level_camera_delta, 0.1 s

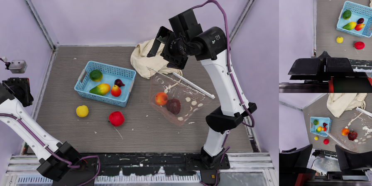R 80 554 488, -34 73 59, 86 50 -11, 88. L -422 641 366, -7 73 68, 100 6 5, 0. Camera 943, 0 86 52, 100 0 0

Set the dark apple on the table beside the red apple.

R523487500501485507501 L500500500
